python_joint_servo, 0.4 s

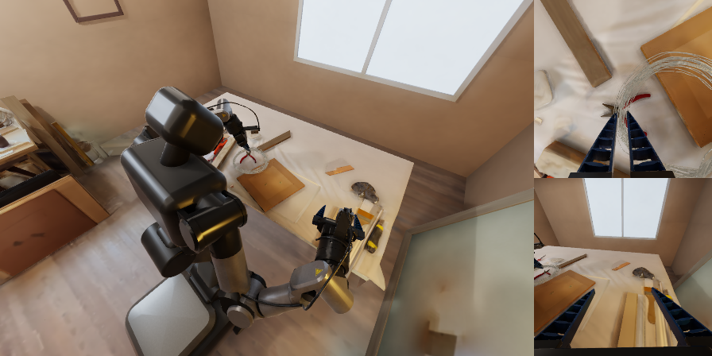R joints 7 -29 -63 -120 83 -78 47, 344 -417 219, 90 36 -24, 37 -93 3, 101. L joints -49 62 -32 -100 -107 -76 -92, 465 218 61, 33 -25 -91, -60 -80 1, 15. Camera -95 -485 825, 47 46 -76, 70 -71 0
right.servo_j([0.123, -0.499, -1.103, -2.100, 1.457, -1.363, 0.815])
right.gripper.move(0.101)
left.servo_j([-0.851, 1.082, -0.551, -1.743, -1.864, -1.326, -1.605])
left.gripper.move(0.015)

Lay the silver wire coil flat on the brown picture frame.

left.servo_j([-1.101, 0.839, -0.758, -1.673, -1.932, -1.343, -1.677])
left.gripper.move(0.000)
